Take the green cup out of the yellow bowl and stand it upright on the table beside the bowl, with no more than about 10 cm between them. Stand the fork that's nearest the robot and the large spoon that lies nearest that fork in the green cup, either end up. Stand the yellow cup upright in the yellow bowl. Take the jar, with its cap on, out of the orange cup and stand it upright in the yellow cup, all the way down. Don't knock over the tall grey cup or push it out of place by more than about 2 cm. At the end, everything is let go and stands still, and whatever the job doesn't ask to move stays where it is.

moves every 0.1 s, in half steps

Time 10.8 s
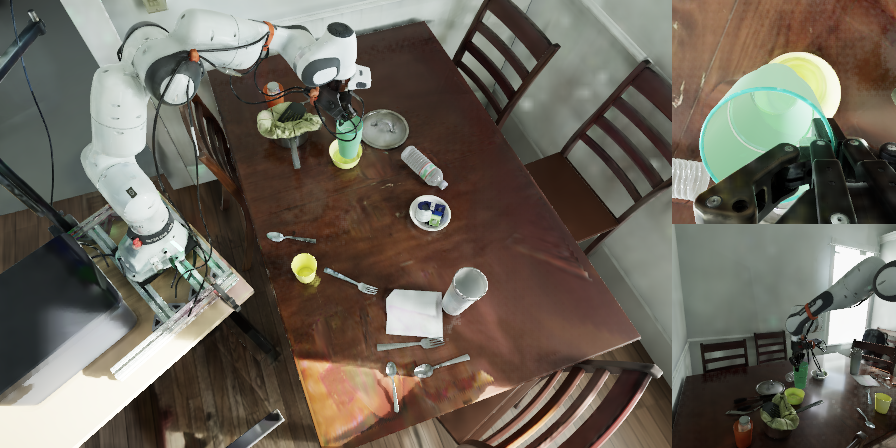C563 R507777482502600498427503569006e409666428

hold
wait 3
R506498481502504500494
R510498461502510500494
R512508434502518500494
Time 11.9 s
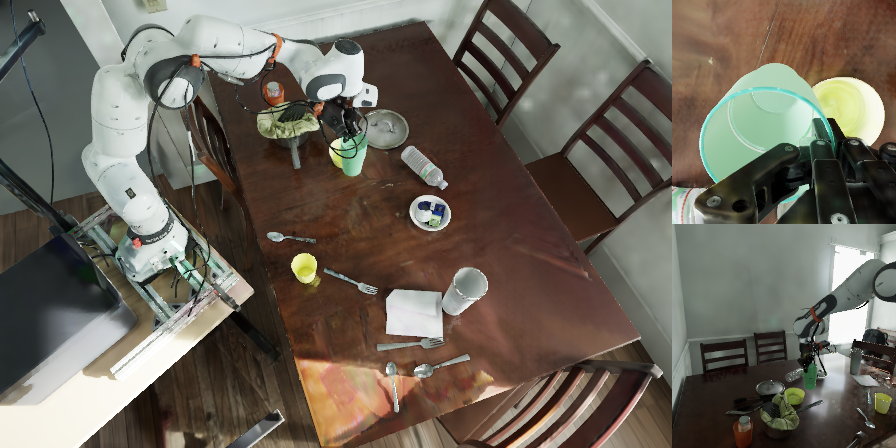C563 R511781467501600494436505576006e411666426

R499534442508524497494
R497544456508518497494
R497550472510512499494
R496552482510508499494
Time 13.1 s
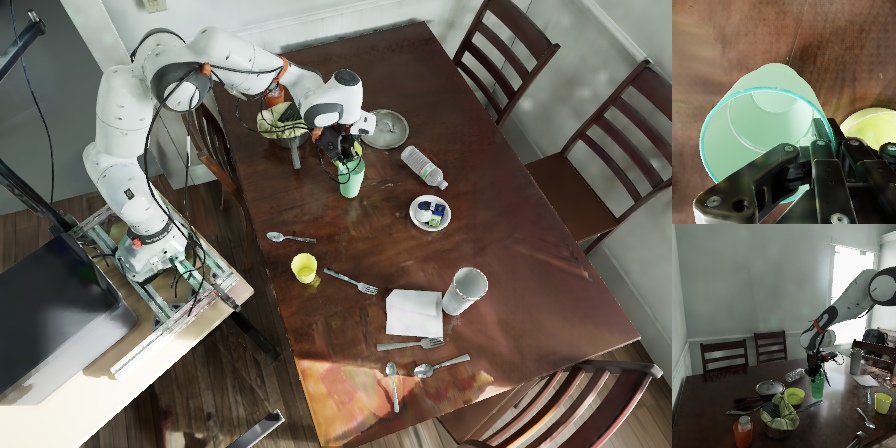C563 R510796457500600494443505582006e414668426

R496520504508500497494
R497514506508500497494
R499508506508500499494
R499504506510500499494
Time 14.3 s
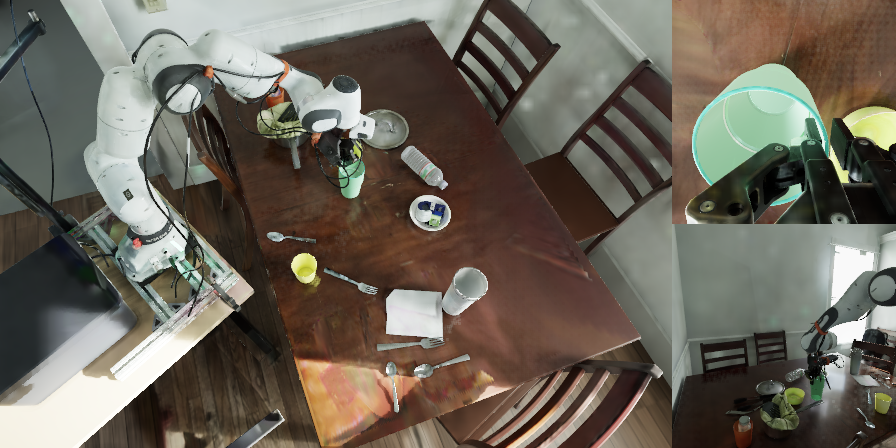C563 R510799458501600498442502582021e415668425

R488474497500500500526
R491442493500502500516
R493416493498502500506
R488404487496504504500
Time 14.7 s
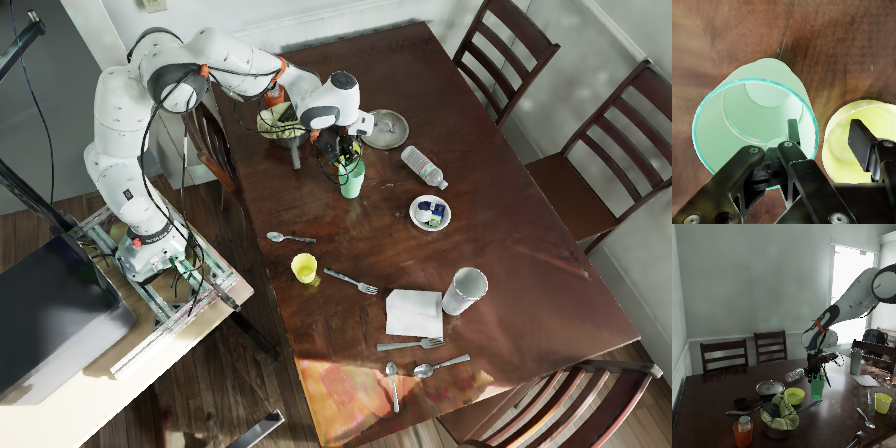C563 R510794459502600500442501582042e413666424

R482402482495506509500
R463420460490512519500
R449440443487518526500
R443462424484524534500
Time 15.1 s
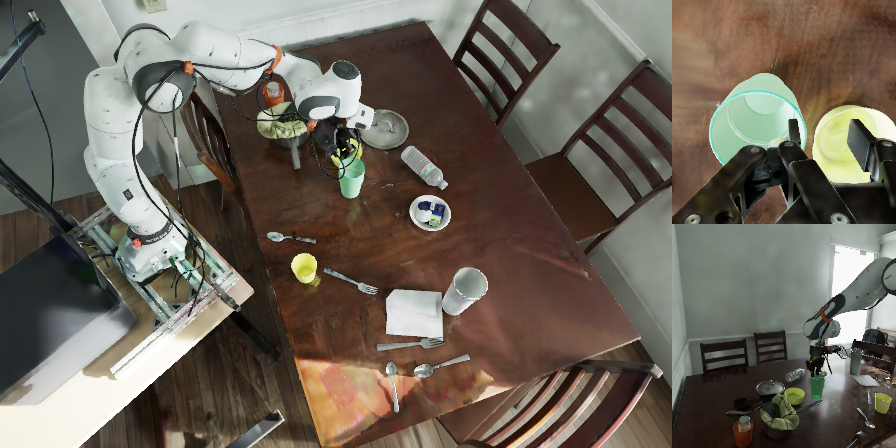C563 R504784456494600500445497584041e409662420

R441478412484528536500
R455484423485524530500
R462494420486526532494
R464500420486528534494
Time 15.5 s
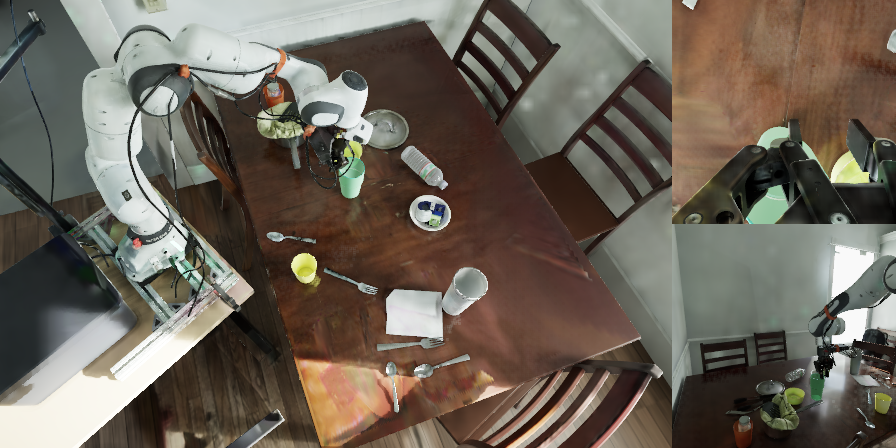C563 R496784444479598496454493589038e409661418

R472500429487526530495
R481512424486526532500
R485520421486528534500
R492522428486526532500
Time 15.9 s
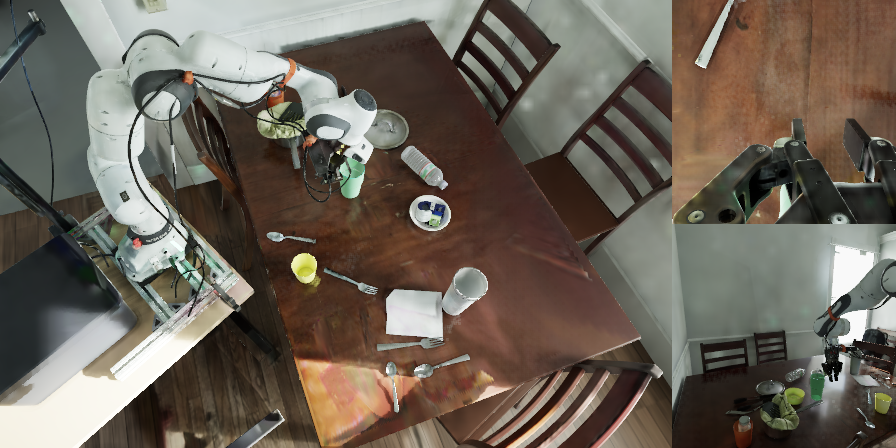C563 R491786433465594497464490593035e412663416

R497530426486526532494
R499534422484526534494
R502530431484524532500
R504536427484524534500
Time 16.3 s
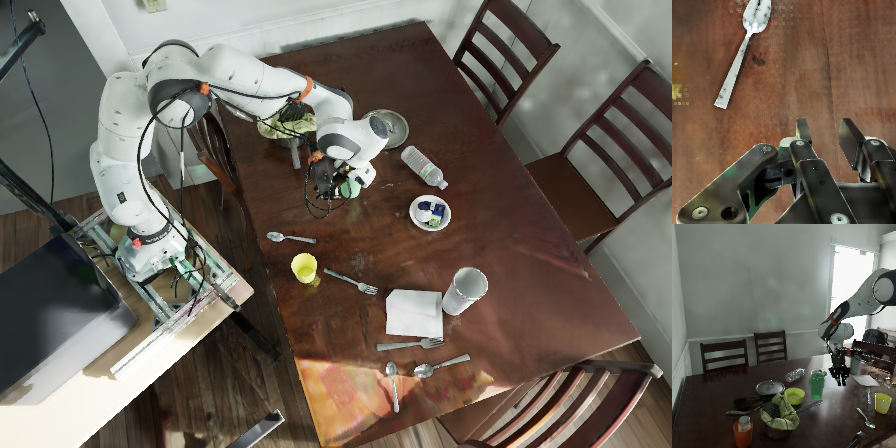C563 R488792423452587498476488596029e420669416

R506540427484526536500
R507536435484524532500
R506544433482524534500
R504548431482524536500
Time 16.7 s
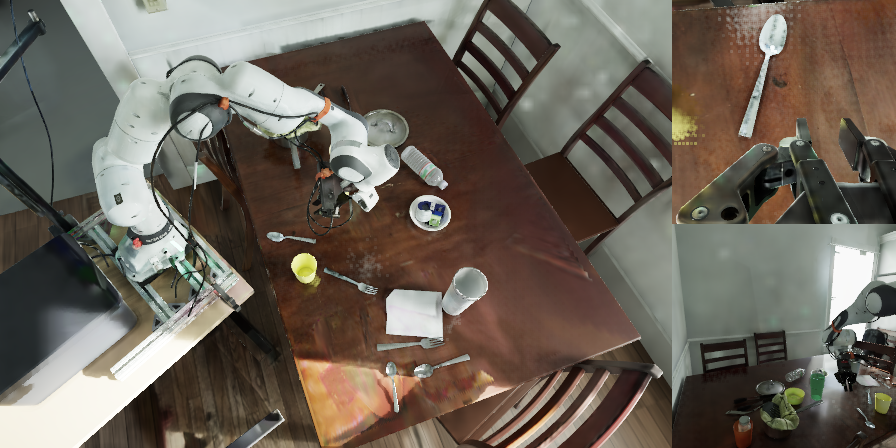C563 R487799414439579501487488598029e429678414

R505542439482522534500
R501548439482524534500
R498548446482524534500
R494546452482522532500
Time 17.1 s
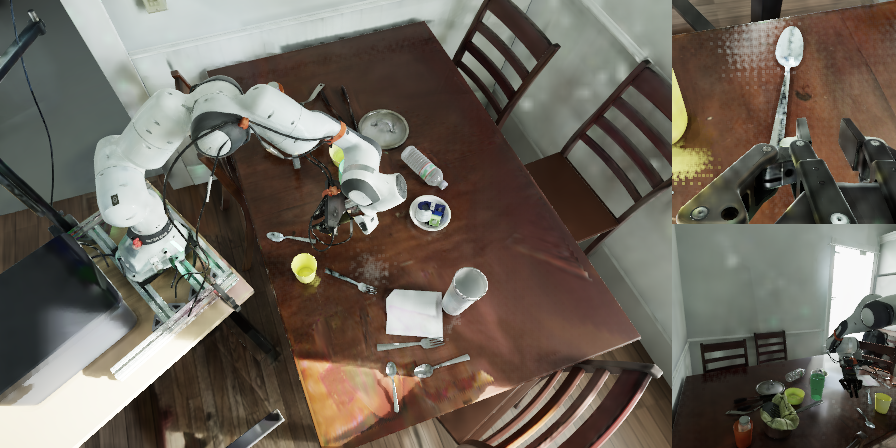C563 R484808406429570506498490599029e438689411

R500532464483516526500
R495522474482512522500
R490512483482512520500
R487506489484510520500
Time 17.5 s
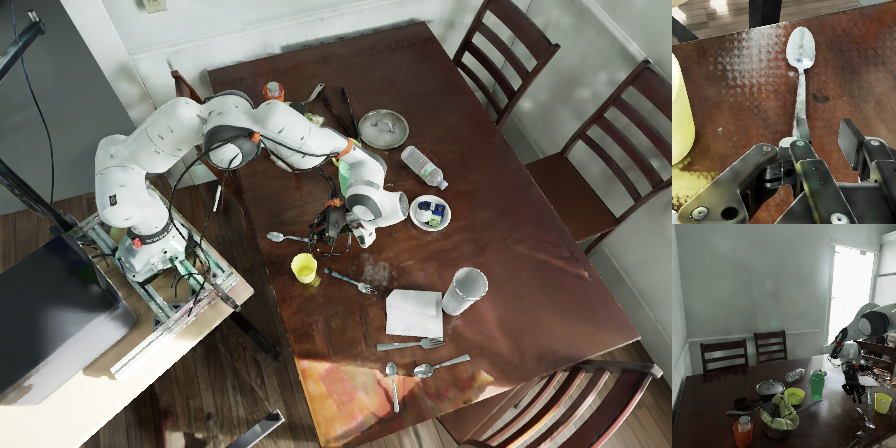C563 R482814402423564508504492600029e442696410

R487502489484510518500
R488500487486510516500
R490500487485510514500
R490498487485508514500
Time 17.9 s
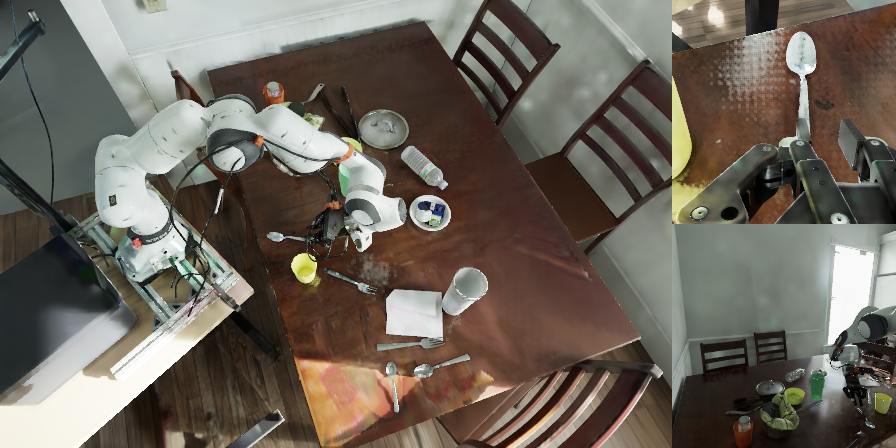C563 R479816402421561510507493600029e443699409

R490498487485508514500
R491496489485508514500
R495494491487506514500
R499490490487506512500
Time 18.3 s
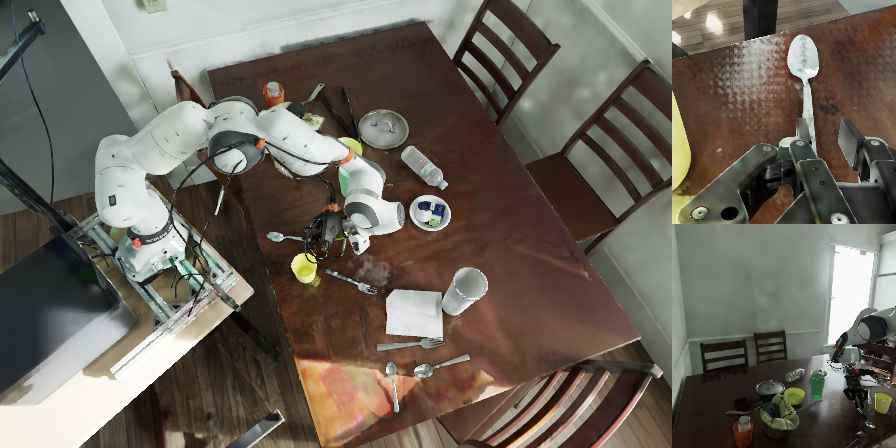C563 R478818402420558511509494599029e444700409

R503488492487504510500
R505486491487504510500
R505484491487504508500
R505486491487504508500
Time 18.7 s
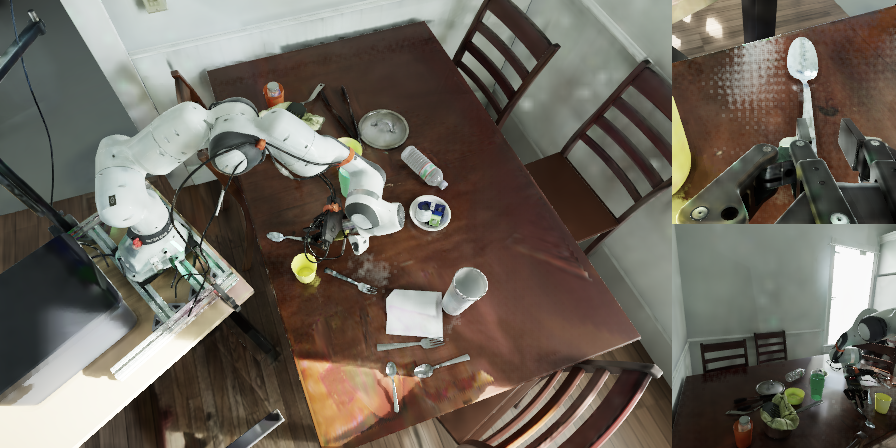C563 R477817402419557511510496599029e444701409

R505488491489502507500
R505492491493502505500
R503496492494500503500
R501500492
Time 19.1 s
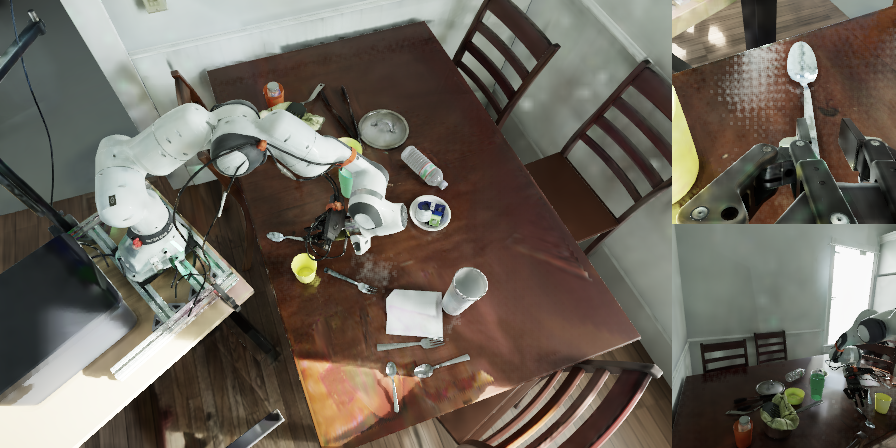C563 R478816401418556510512499599029e445703409

R499500494
hold
hold
hold
hold
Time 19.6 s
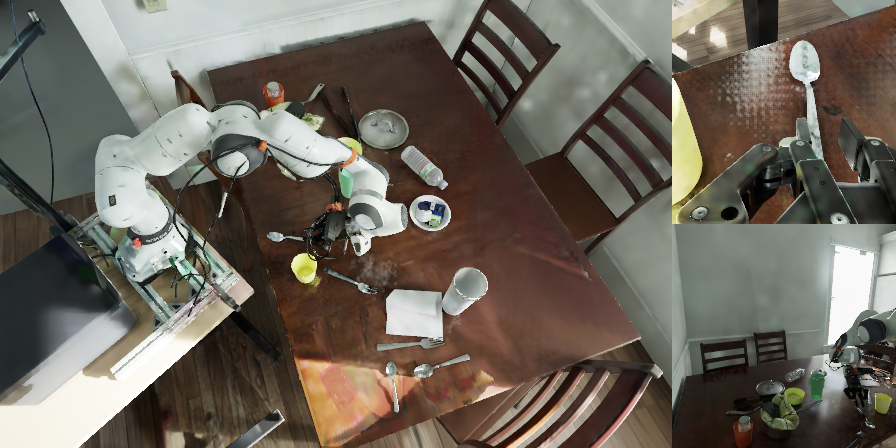C563 R478817400418556510512500599029e445703409

hold
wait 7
R490506499500496500500
R484512500500494500500
R472520501502494500500
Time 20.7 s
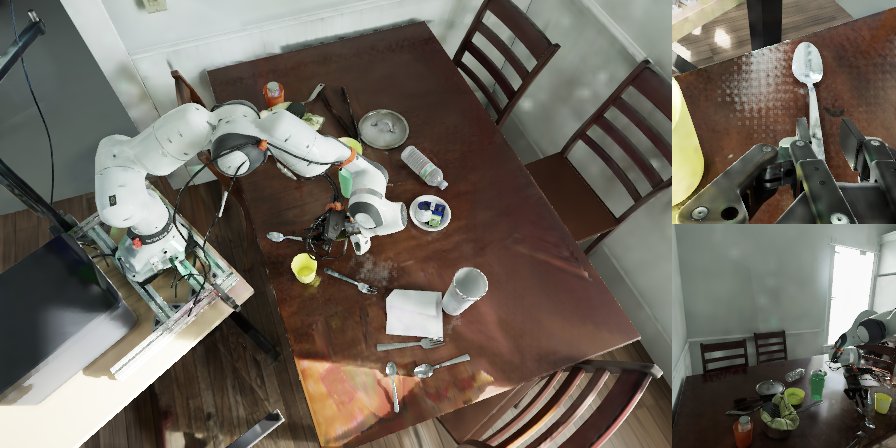C563 R477817400417555508510501599029e445703409

R462528502
R460532503
R462530500
R470522499
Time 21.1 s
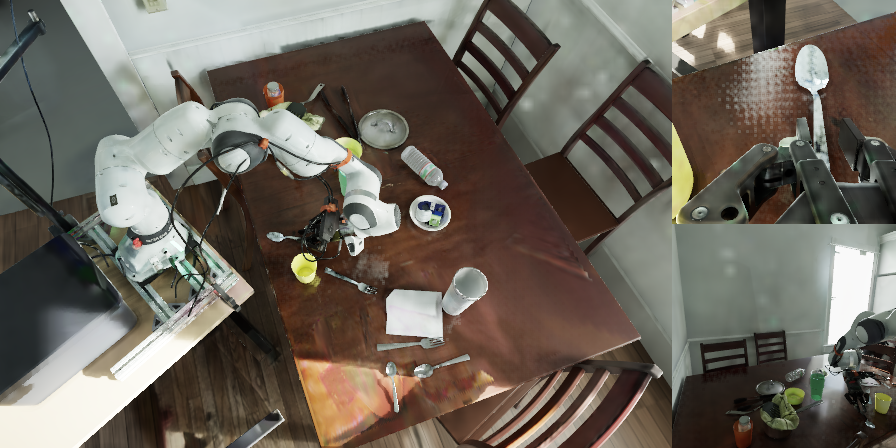C563 R472821401416554507509501600029e444703411

R476514501503498494500
R486508502503500494500
R492504503503500494500
R496502502503500494500
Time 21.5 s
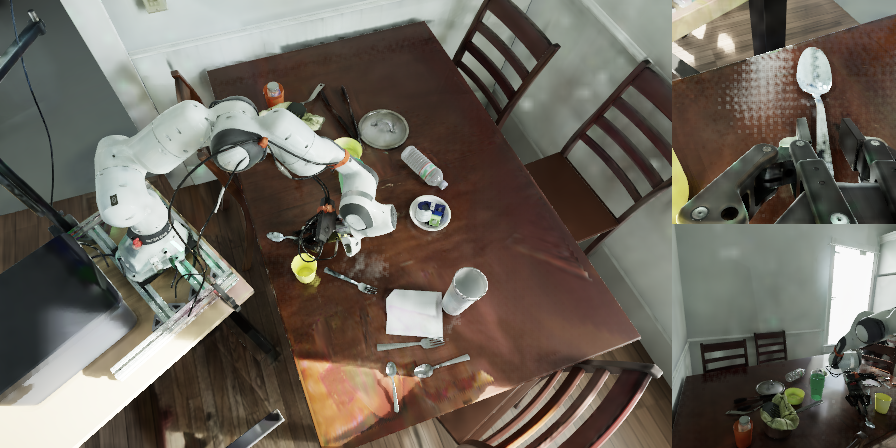C563 R470821401416554507509501600029e444702411

R496504500503500494500
R496506500503500494500
R496504502
R496502502502500498471
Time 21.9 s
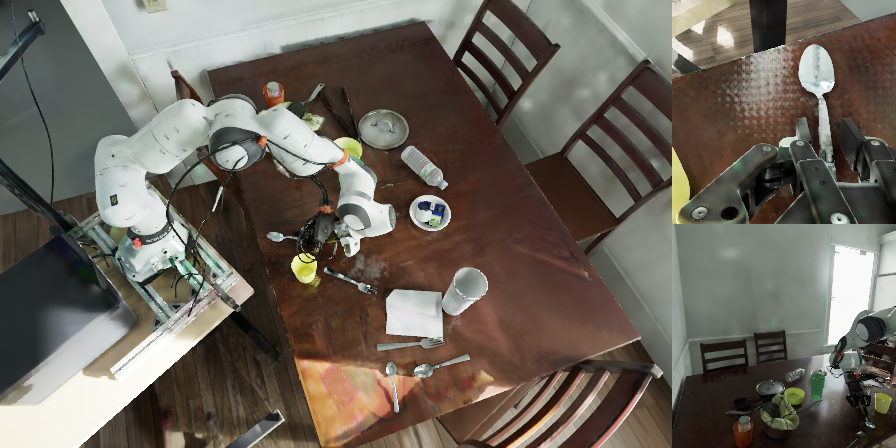C563 R470822400417556507509500600028e443700411

R498500504502500500471
R500500504500500500474
R502502504500500500484
R502502502500500500491
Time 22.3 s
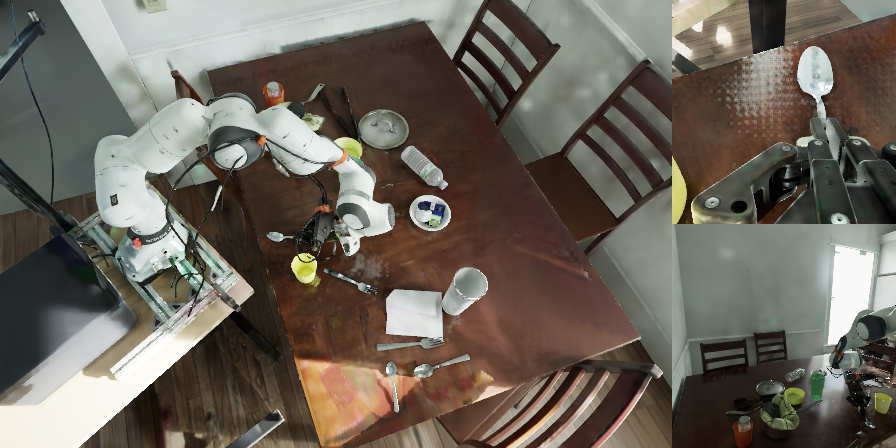C563 R470822401417556507508500600009e443699412

R502502500500500500491
R502502500500500500491
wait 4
R508496499
R514492498
R526478499499500494491
R538464502499502488491
R548440511495502478491
R552420518494504468491
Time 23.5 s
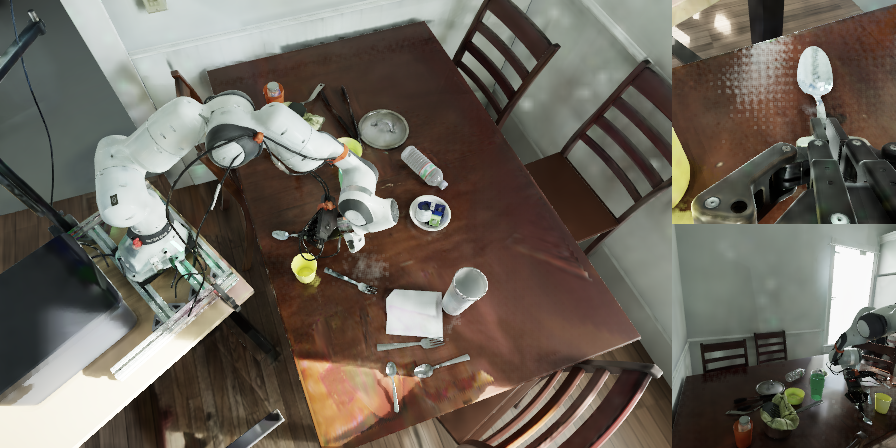C563 R476818402421562507508499600009e441696412

R550402528491504461491
R543390537491506457491
R540388548491506457491
R540392552491508457491
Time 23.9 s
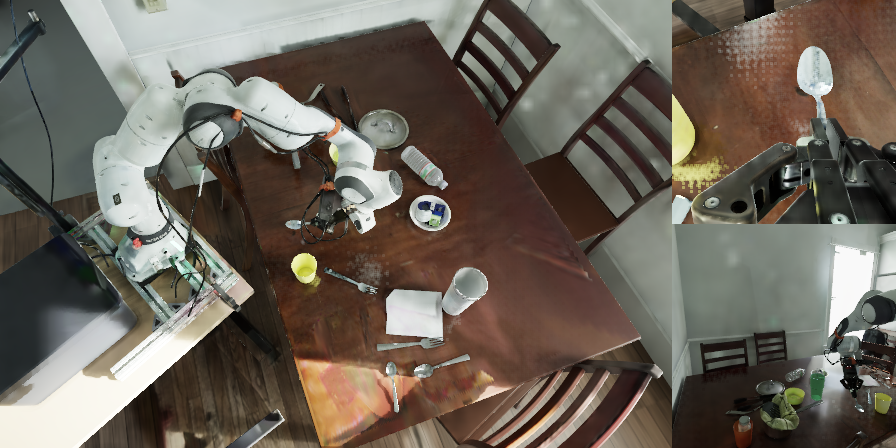C563 R486804407437578506508499600009e433682413

R522424534493508471491
R504456516494506485491
R490484497495504495491
R488502487494504499491
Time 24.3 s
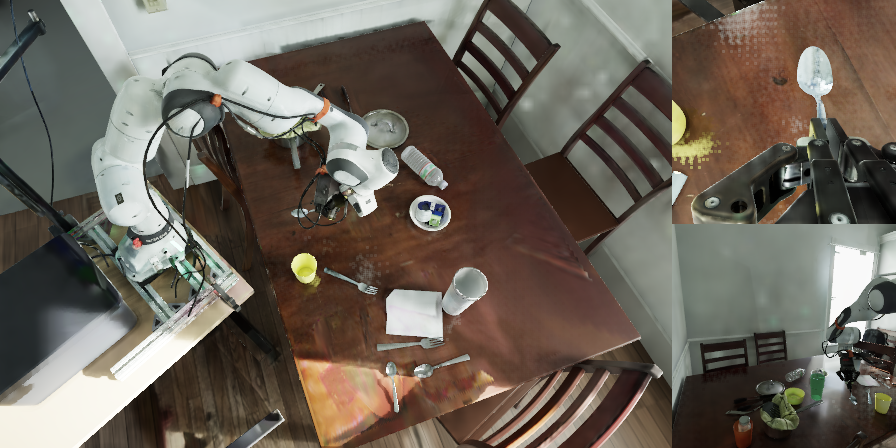C563 R489797412446584506510499600008e426673414

R490504485494504501491
R493500489494504501491
R497496492
R500494498
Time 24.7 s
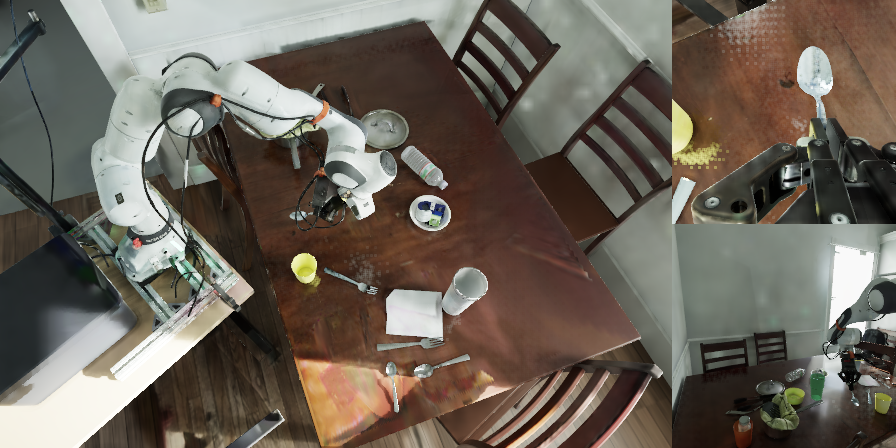C563 R488797410445584506511501599008e426673414

R500494500
R500496502
hold
hold
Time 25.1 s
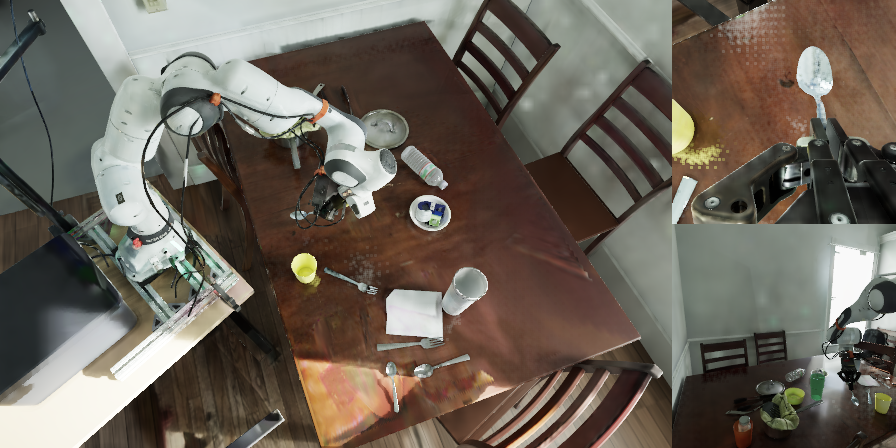C563 R488797411446584505512502599008e425672414

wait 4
R503484510499500494491
R508468517498500486491
R520442534497500472491
R530420547496502464491
R539402560495502456491
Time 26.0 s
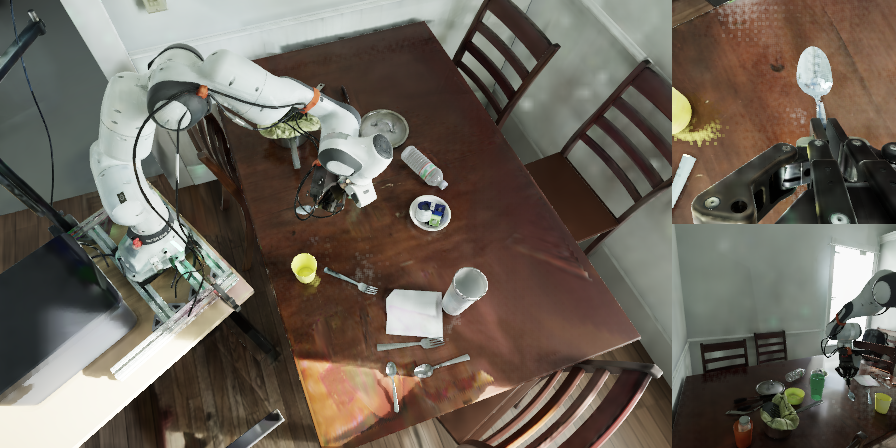C563 R493790415457590503512502599008e418667414

R544392567494504450491
R548392571496504448491
R551396573496504448491
R553402574496504448491
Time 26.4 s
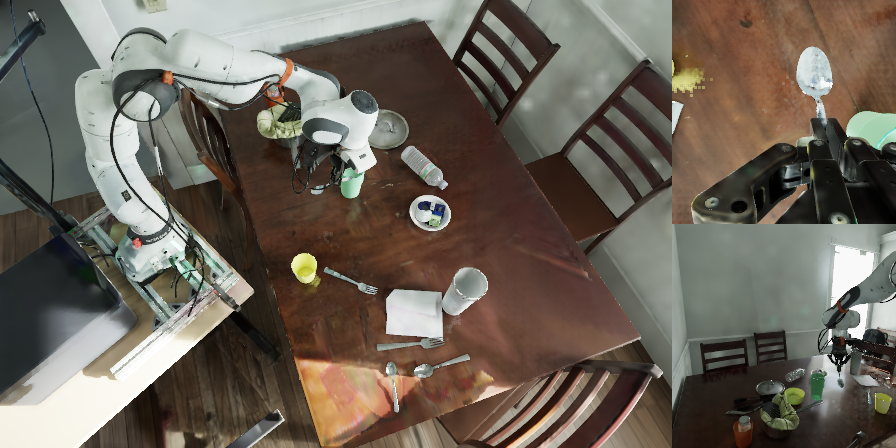C563 R502774426483598501514502599008e405658412

R557408576494504448491
R562418579494504450491
R566424583494504450491
R566440579495504456491
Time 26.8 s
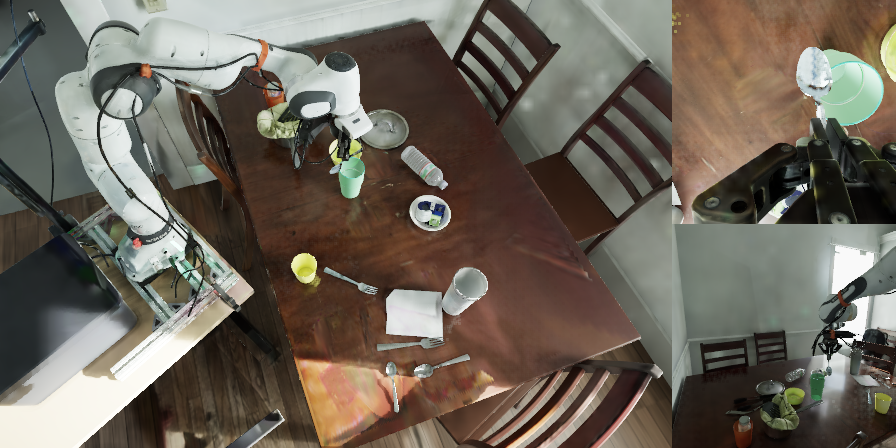C563 R512760438509600497516501599008e397653410

R563454573496504462491
R551472557497502472491
R545504541498502480491
R542530529496502484491
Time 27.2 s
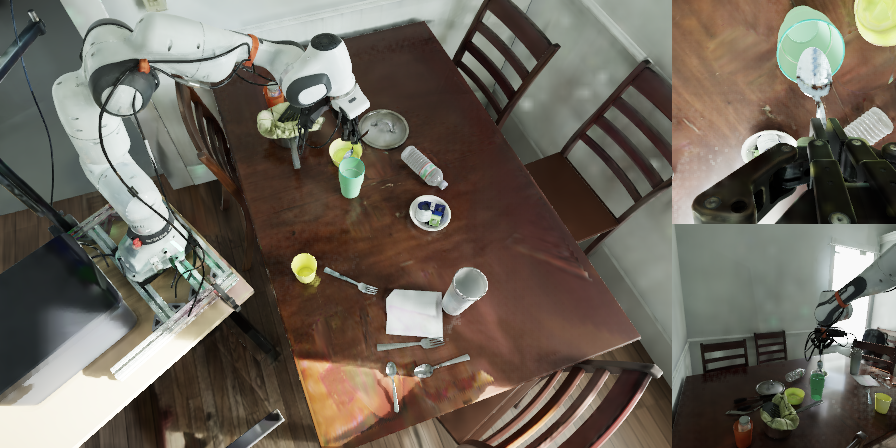C563 R518755448524597497517499599008e396653412

R536564518497502490491
R529592511495502495491
R523582505
R521588504
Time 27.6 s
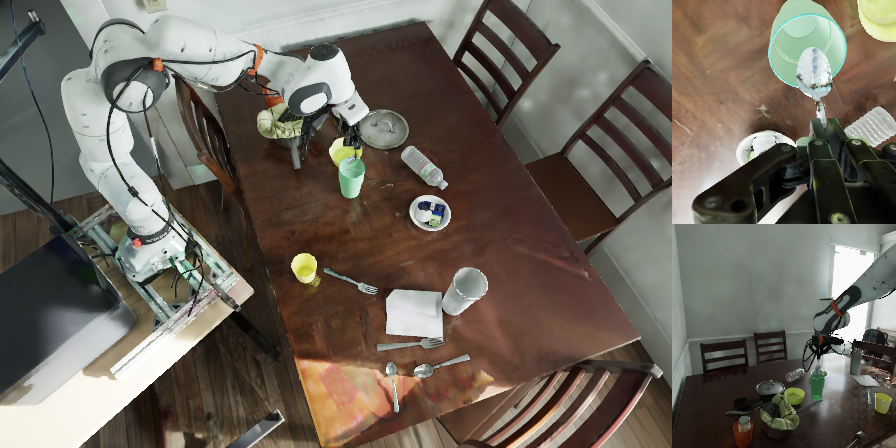C563 R520765449527596495517500599008e399656415

R519590504
R517574504
R515584504
R515590504
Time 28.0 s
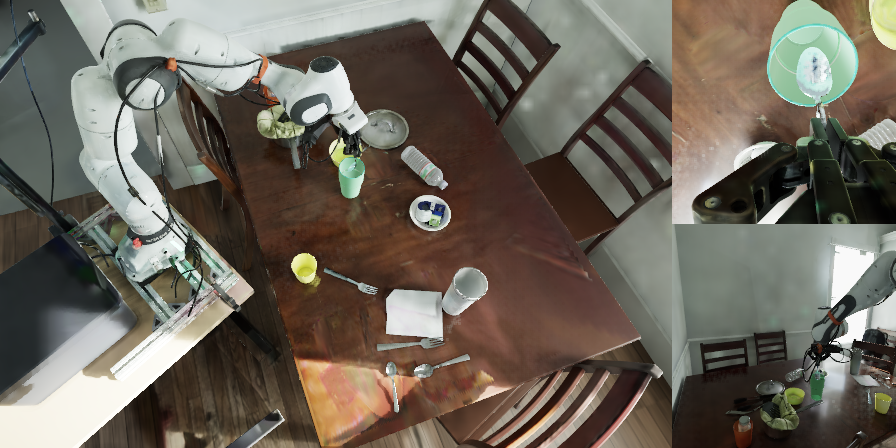C563 R520775449528596494517501599008e403658419

R514576502
R514580500
R514576500
R514572502
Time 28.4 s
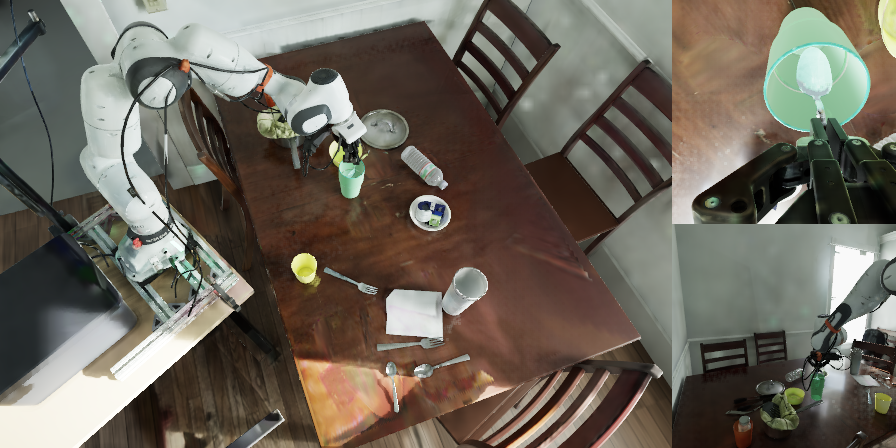C563 R520785449528596494517501598008e407662422

R514562502
R512554501
R510548499
R510542499
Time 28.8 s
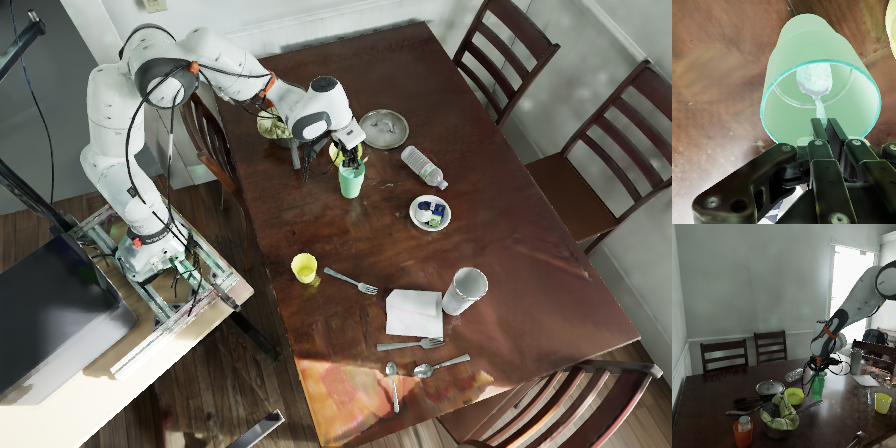C563 R520791449528596494517501598008e409664424

R508540497
R508538499
R508536497
R506536497
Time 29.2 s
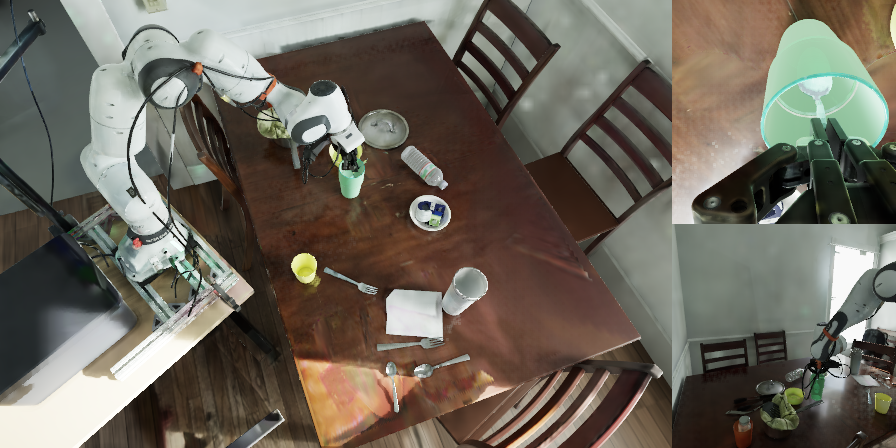C563 R519794449528596494518501598008e410665425

R508534497
R508528499
R510524499
R510520501
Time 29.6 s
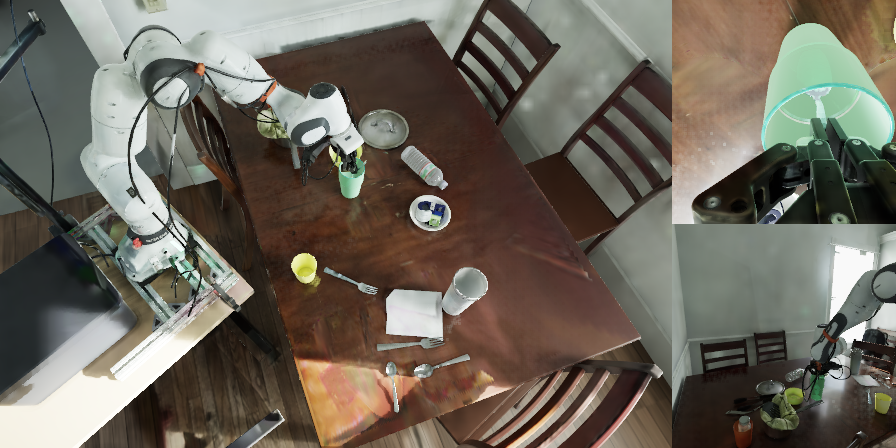C563 R519796449528596494517501598008e411666426

R512518499
R512518499
R512518499
R512516499
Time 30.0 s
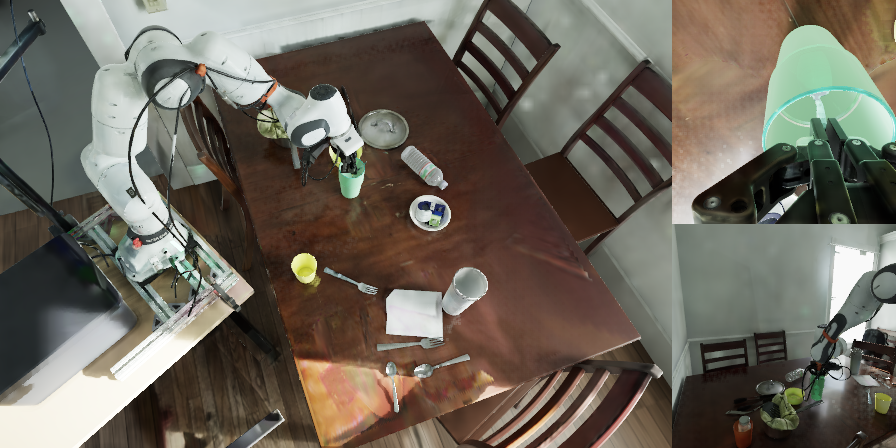C563 R519797448528596494519500598008e411666426

R512510501
R510504503
R509500505
R504498504
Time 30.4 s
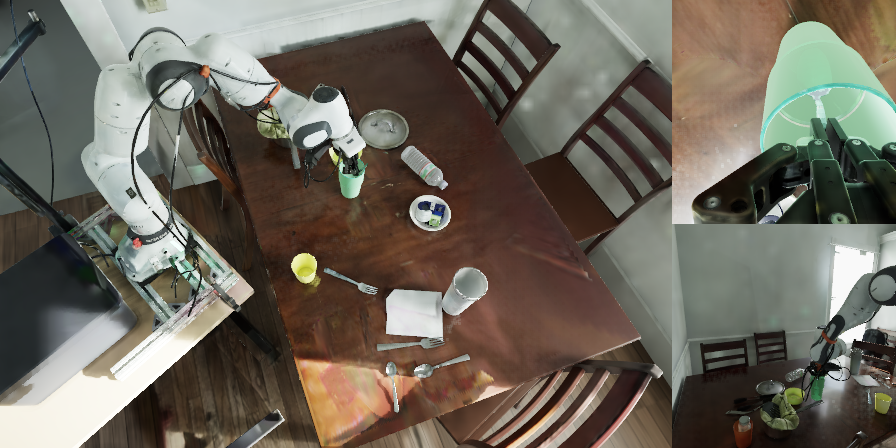C563 R520798449528596495518500598008e413667426

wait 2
R496498498
R496498498
R496498498
R496498498
R496498498
R496498498
R496498498
R496498498
R496498498
R496498498
R496498498
R498498498
